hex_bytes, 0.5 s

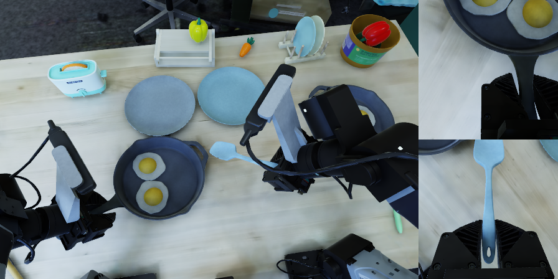R 127 518 171, -38 90 22, 50 0 86, 17. L -229 594 95, 44 84 31, 60 -2 -80, 21. Camera 655, 0 91 41, 100 0 0

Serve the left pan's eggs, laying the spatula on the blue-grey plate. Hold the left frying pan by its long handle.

7DB7337EA8127A27CBFFF9D988C9D07837E58BDFFF
